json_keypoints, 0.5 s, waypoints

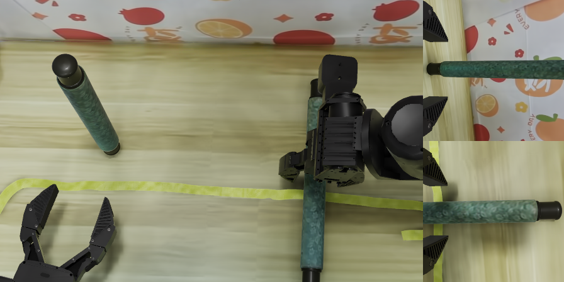R 377 -175 49, 1 1 -100, -19 -98 -2, 71. L 371 195 103, 92 -33 -20, -34 -94 0, 77. Camera 169 16 1021, 28 -3 -96, -10 -100 0
{"right": {"points": [375.6, -177.1, 169.3, 385.7, -130.8, 50.0, 368.1, -220.2, 48.6]}, "left": {"points": [260.8, 235.2, 127.3, 354.9, 149.6, 103.4, 387.8, 240.7, 103.3]}}

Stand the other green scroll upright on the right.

{"right": {"points": [376.4, -177.9, 134.7, 383.3, -145.7, 15.0, 371.2, -208.1, 14.3]}, "left": {"points": [260.8, 235.1, 127.0, 354.8, 149.2, 103.2, 388.0, 241.0, 103.1]}}
